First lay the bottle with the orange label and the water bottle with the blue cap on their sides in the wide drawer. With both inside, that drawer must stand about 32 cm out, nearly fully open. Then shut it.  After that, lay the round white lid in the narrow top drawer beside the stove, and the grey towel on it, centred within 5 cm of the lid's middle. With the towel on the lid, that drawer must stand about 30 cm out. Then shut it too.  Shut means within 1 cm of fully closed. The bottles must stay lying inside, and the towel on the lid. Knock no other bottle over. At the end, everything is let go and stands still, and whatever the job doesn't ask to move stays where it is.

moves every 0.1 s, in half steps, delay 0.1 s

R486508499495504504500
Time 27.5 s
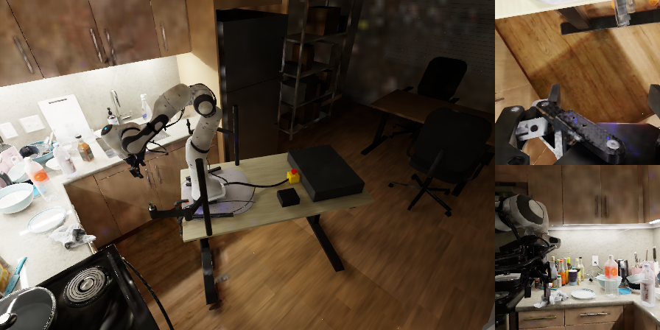C537 R346729538520595525515523404088e440622554

R470518500488508506500
R434540498476516512500
R407558500464524515500
R387570500454530518500
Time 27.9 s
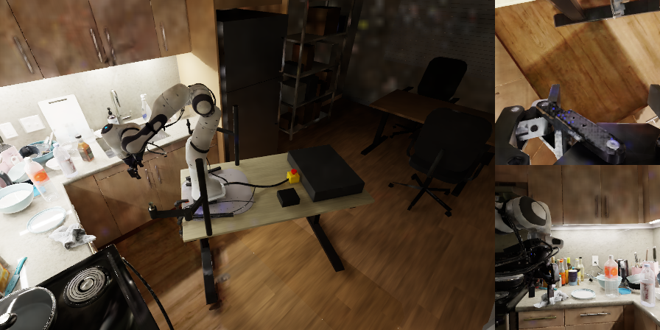C537 R340732538516597519510517402088e437622554

R378576503451532518500
R373578502450532520500
R372576501450532520500
R369574501452530521500
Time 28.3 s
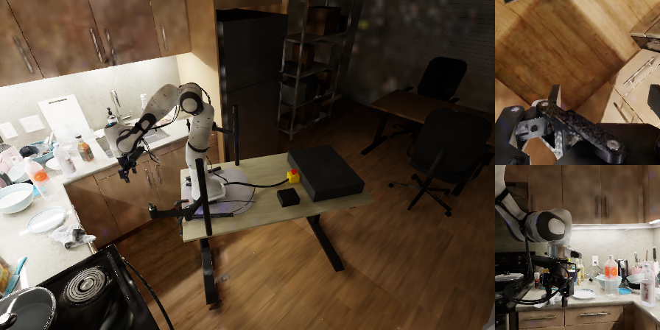C537 R323743537506599492492492401088e424620554

R364572500453530522500
R360572499452530524500
R356574499454530525500
R352578501455528523494
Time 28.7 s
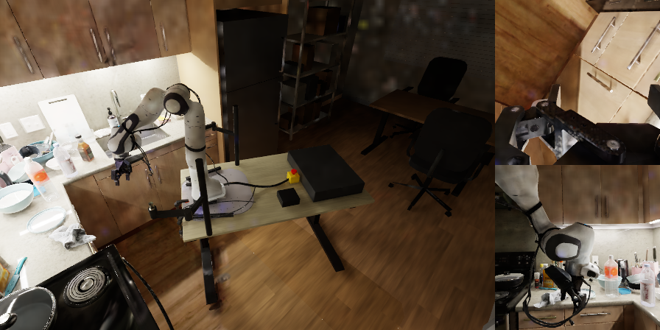C537 R306753537490593465478464410088e406622553

R349580504456528525494
R345584506456528525489
R344584507455530526494
R341586508452530527487
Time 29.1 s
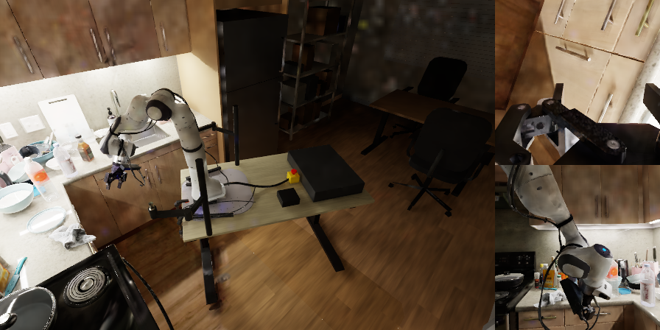C537 R287764536473580447469441426078e385629551

R341586505451530528493
R339588504451530528483
R339590504453530529490
R345588503454530528480
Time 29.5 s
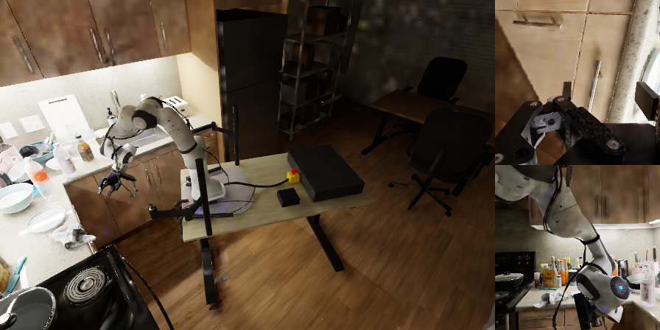C537 R268776537454561435467421449062e365643553

R351584505457528527489
R376568504465524523485
R401550505473518519494
R432526504485512514495
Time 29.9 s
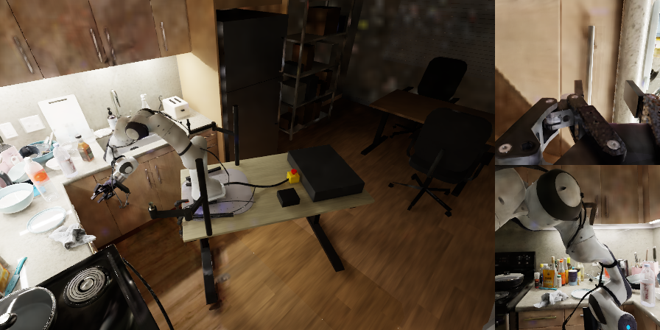C537 R251788537439541432470409471044e351660558

R452506504492506511500
R468492503496504509500
R475486504497504508500
R480486503498504506500
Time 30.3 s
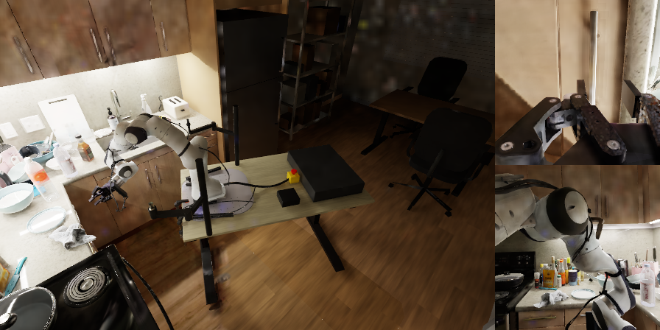C537 R246791537436537432472407476042e348667560

R485490504498504506500
R490492503
R493496502
hold
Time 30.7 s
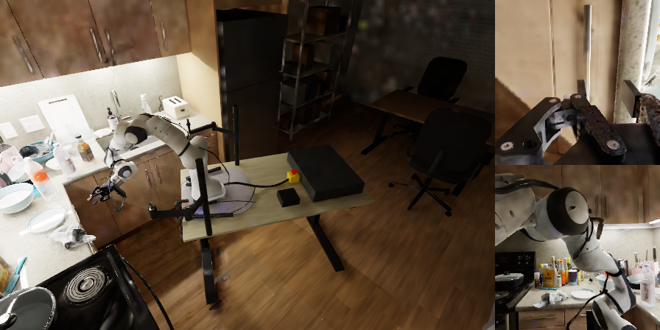C537 R244790537435535433474406477042e348668561

hold
hold
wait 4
R490508487
R478516476
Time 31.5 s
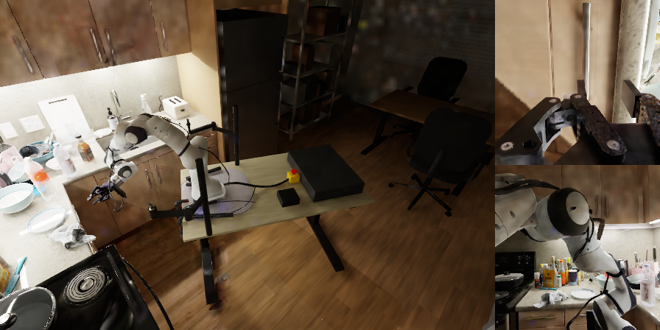C537 R243790537434534433475406477042e348668561

R458532453
R442546434
R429560421502498497500
R423566417504498495500
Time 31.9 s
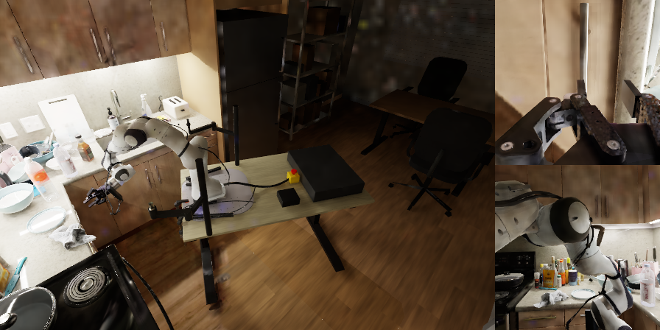C537 R238792531434532432476405479042e346673559

R425562426504498495500
R430556440502500494500
R443542459502502494500
R455532473502504494500
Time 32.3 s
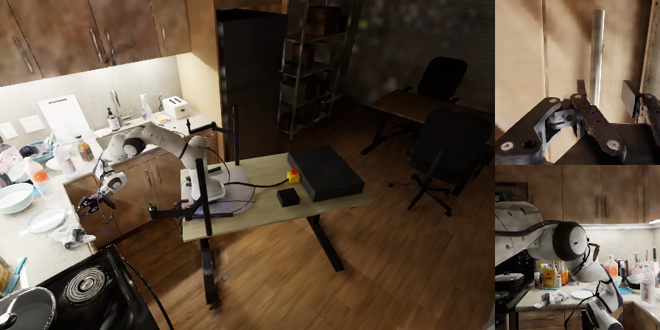C537 R229800519435532431477405477042e342684554

R468520489501504496500
R481512496501502496500
R487508500502502494500
R492508501500502493500
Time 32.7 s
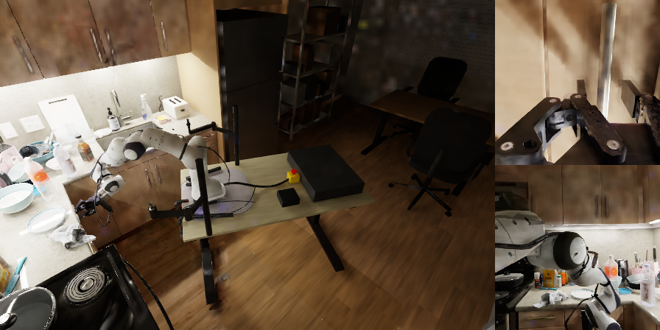C537 R225802516435532431477405477042e341689553

R493506500500502493460
R496506499502502494460
R497506498502502494460
R498504496501500496470
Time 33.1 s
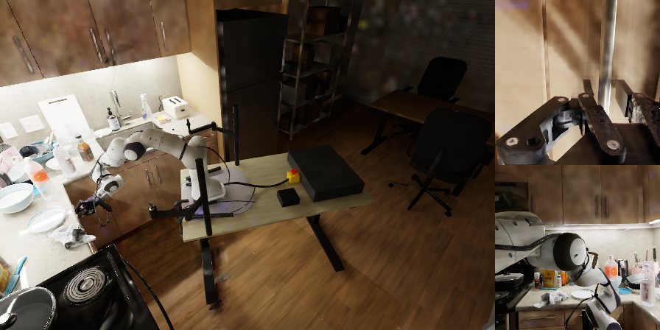C537 R224802517434533432476406478025e341690552

R501504496502500497479
R501504498501498498486
R513502510501498498486
R524502518502498497486
R555502547506498492490
R585504574511498488490
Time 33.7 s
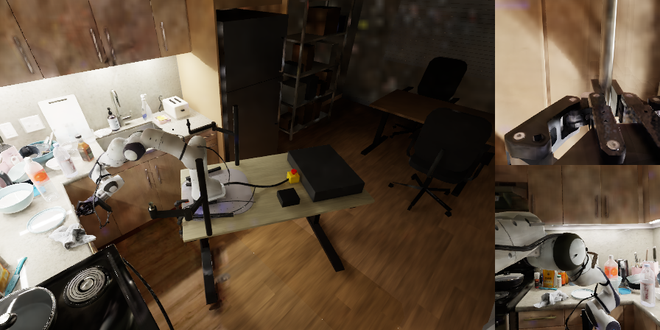C537 R224803517435533432475406478013e341689552

R617504604518498479490
R643504626523498472490
R659506641529500469490
R666506645531502466490
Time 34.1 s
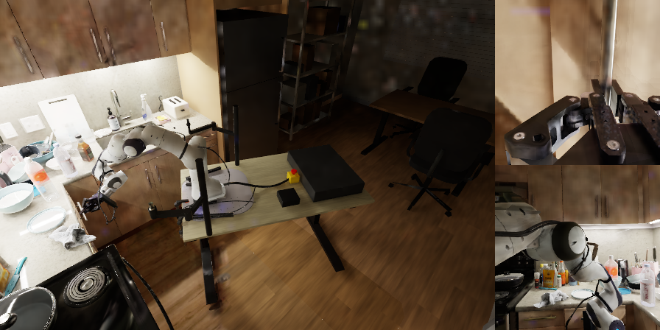C537 R233803525438542433469409472013e343681553

R669506648531502466490
R667506647531504466490
R666504645529504469490
R664504644525504474490
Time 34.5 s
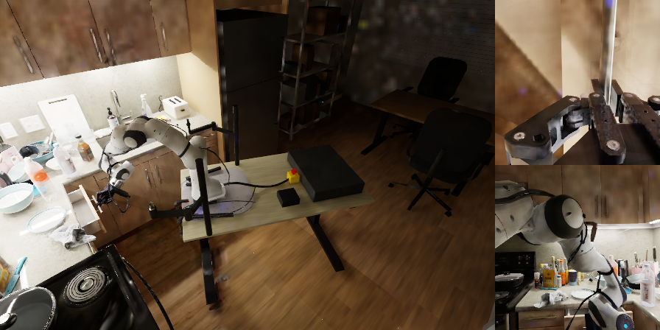C537 R251803540445558440457419461013e347668555

R663504643517502480490
R661502642512502487490
R657502637508502493490
R653502633
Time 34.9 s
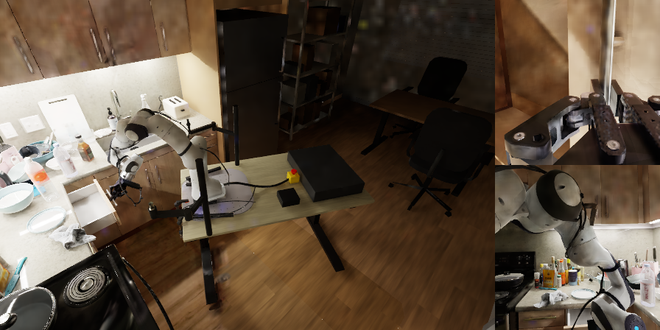C537 R268803556450567444450426456013e352660559

R630500613
R606500592
R573500563
R548502539
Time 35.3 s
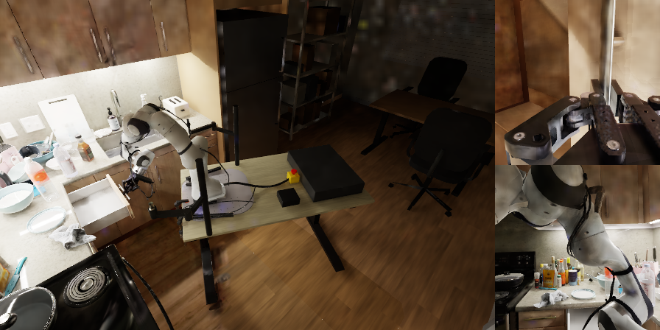C537 R283803569451567445449426456013e355656565

R518502513
R498502496
R498502496
R498502496
hold
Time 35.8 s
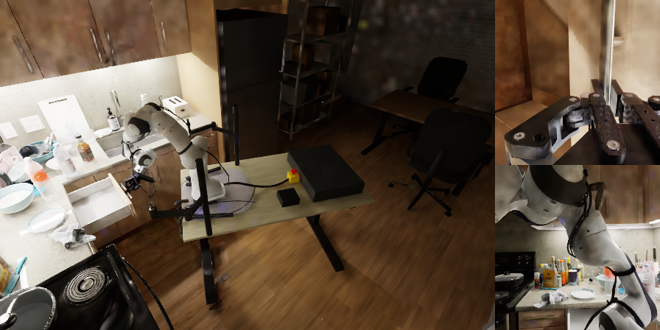C537 R284803571451568445449427455013e356655566

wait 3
R501500498
R500500500500500500490
R500500500500500500520
R500500500500500500520
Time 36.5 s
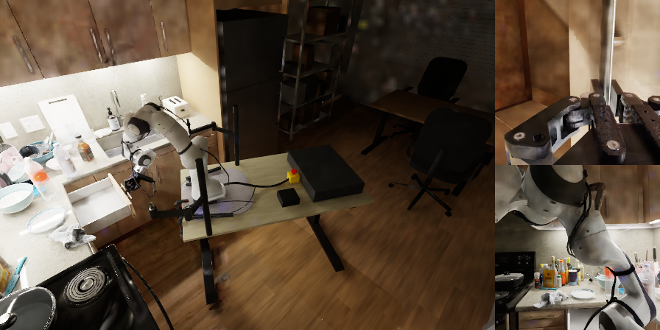C537 R284803571451568445449427455013e356655566

R502500501500500500520
R502498501500500500520
R517482510500500500511
R533466523
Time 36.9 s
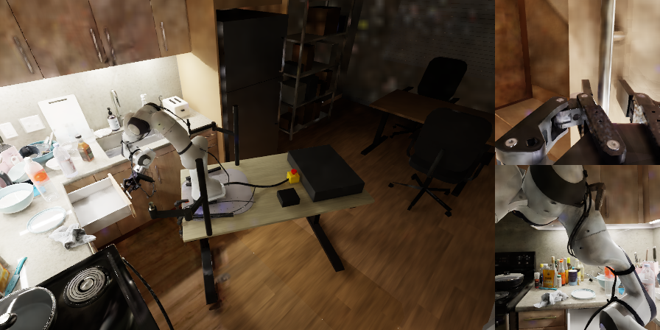C537 R283803572451568446449427454033e356655566

R545422549502498504500
R557378573506498509500
R527344573516496525500
R497328558525494536500
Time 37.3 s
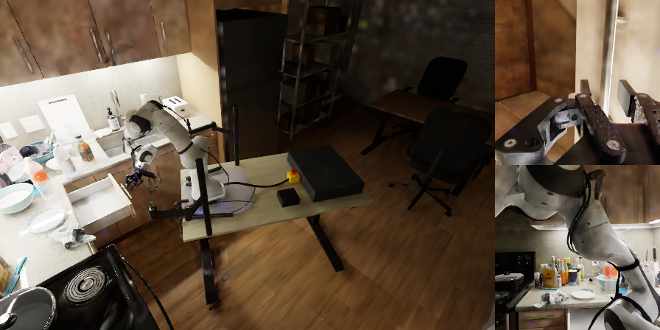C537 R286797581450570449450429451034e359651567

R464338531533490545500
R448358513539488547500
R434376505541488549500
R426390505544490548500
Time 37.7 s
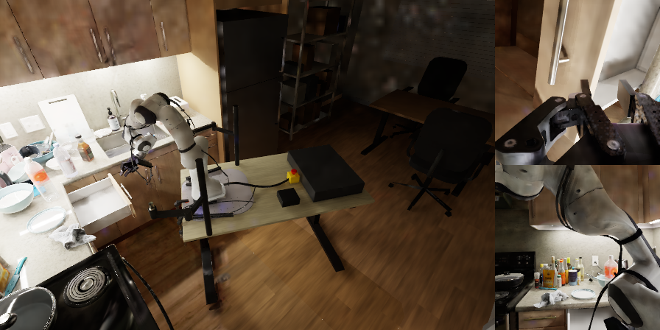C537 R277774590437566459466429438034e370640566

R417394507544490548500
R408394513545490549500
R398394516547490548506
R391394518548490549506
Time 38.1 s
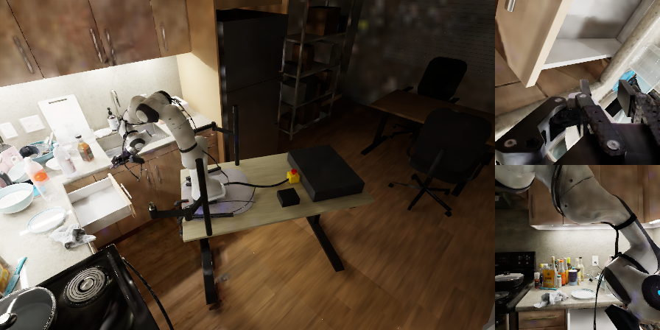C537 R262759591424557469485438423034e373636563

R384394518548492549509
R377396520548492549500
R370400522549492547510
R362406523551492549506
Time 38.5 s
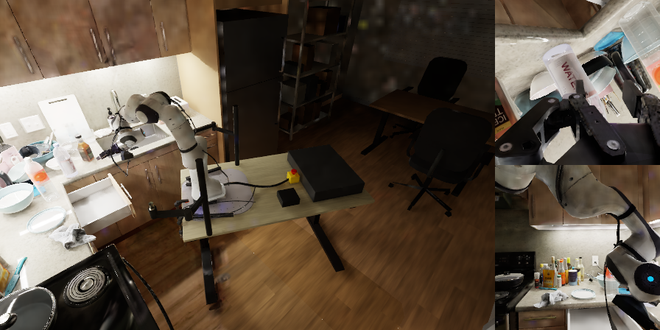C537 R244742594412542477502455411044e372637561

R354410525551492549512
R346412524551492549507
R350420522548492546513
R356426524545494544509
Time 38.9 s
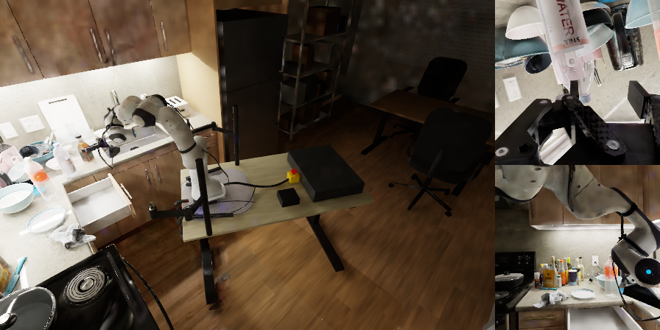C537 R224726595405526481513478403056e367642561

R386444522536496535508
R410460520528496526500
R444476515520498517500
R468486513515498514500
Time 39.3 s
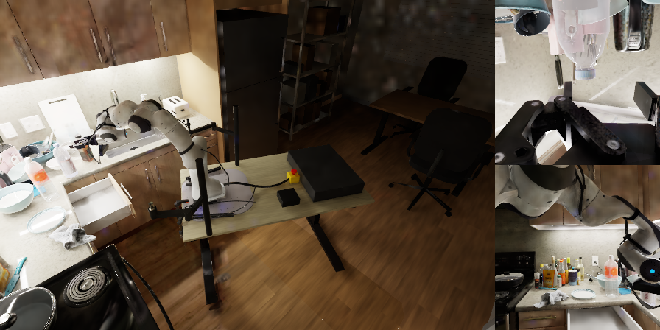C537 R208718597403514482517494402065e359650561

R485490514510500510500
R493490512510500507500
R496490512510500507500
R497490510510500507500
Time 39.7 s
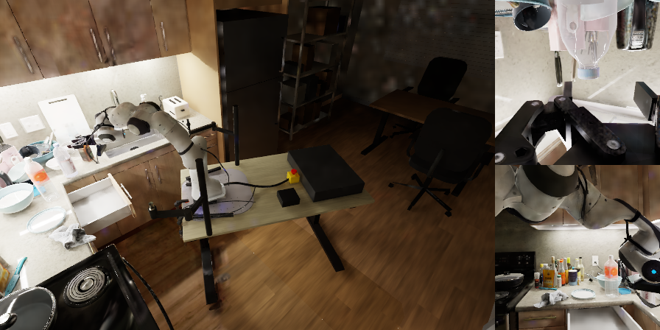C537 R205718597403513482518496402065e357652561

R500492507505500506500
R500498503
hold
hold
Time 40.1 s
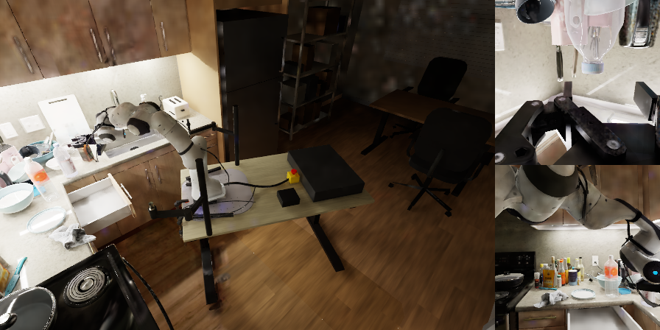C537 R205717599402511482518500402065e357653561

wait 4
R486500499
R471502495
R437506490
R410512487
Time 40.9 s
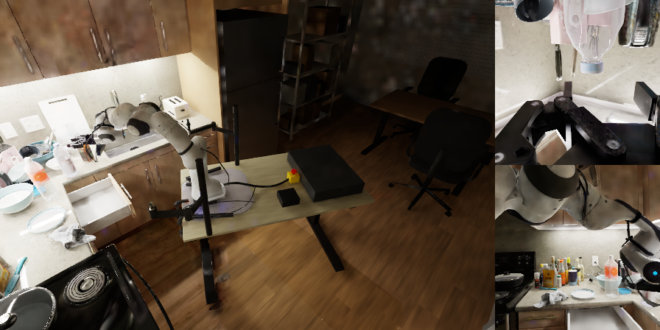C537 R203716598402510482518501402065e356654561

R394518488
R388522488
R398522493
R410520497
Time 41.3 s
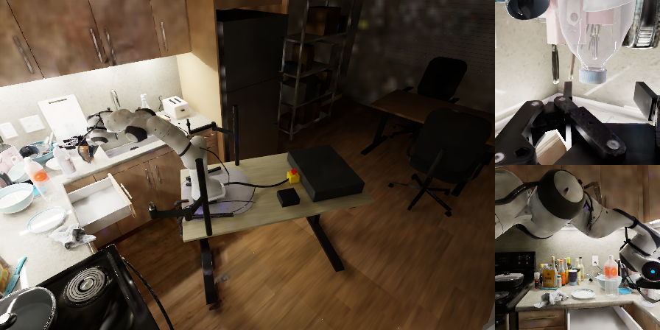C537 R191717595402509482519501402065e350664561

R432516504
R448510509
R466504515
R478500519
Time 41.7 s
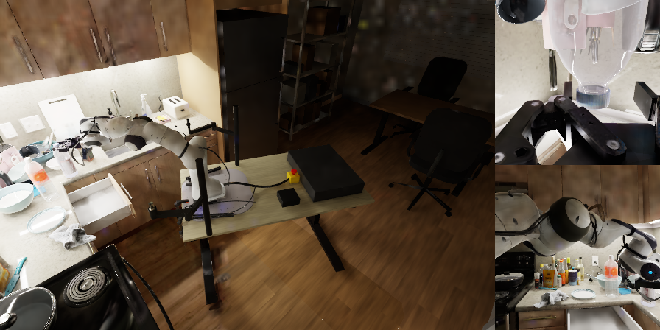C537 R182719592402509481519500402065e345676561

R487500520
R492500521
R494500521499502494460
R496502519499502494460
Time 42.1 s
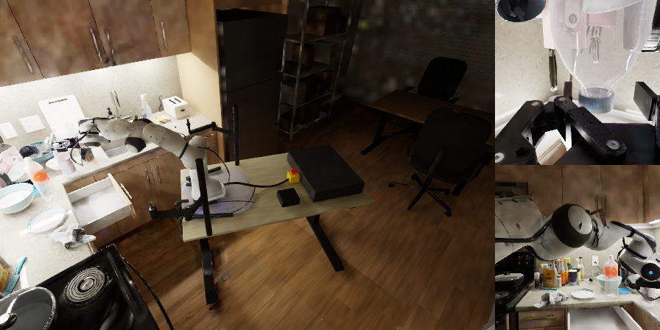C537 R180719592402509481519501402064e344679562

R496500515500502497460
R497500508498500499460
R498502503498500499460
R498502499498500499465
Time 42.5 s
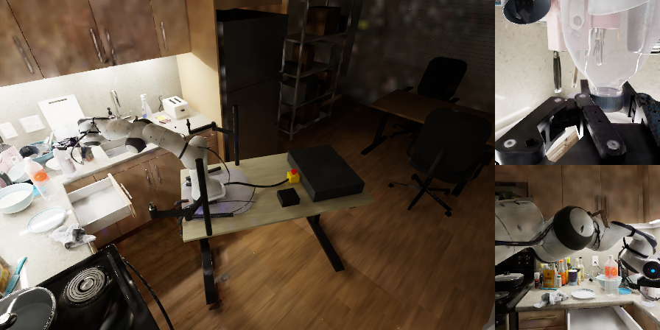C537 R180719595402510482518500402034e343681563

R500502497500500500467
R501502498500500500467
R501502498500500500467
hold
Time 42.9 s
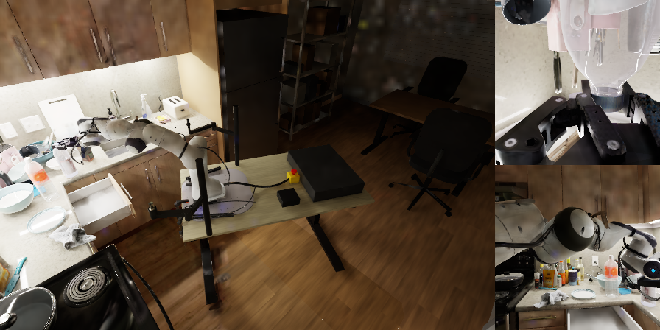C537 R180719595402511482518500402033e343681563

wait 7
R510488490498502493490
R519474482492504487490
R542468461482510471490
R562462441475514461490
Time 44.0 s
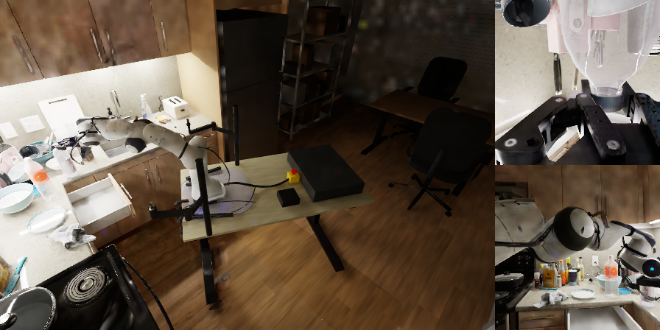C537 R180719594402514483517498401033e344679562

R583488423469518451490
R598516414466520449490
R611550413463520447490
R616572417463520447490
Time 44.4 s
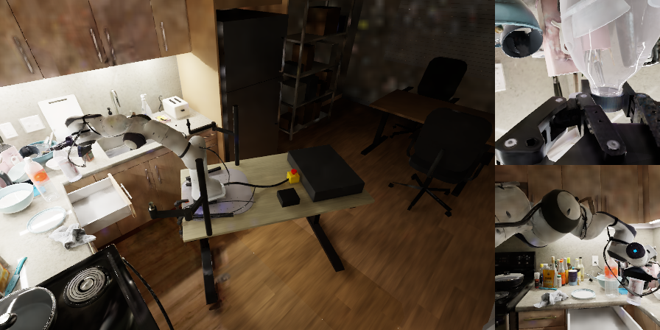C537 R187719583406533488506483402033e347668554

R619580422461520445490
R618580426461522445490
R619578429461522445490
R616578432463524447490
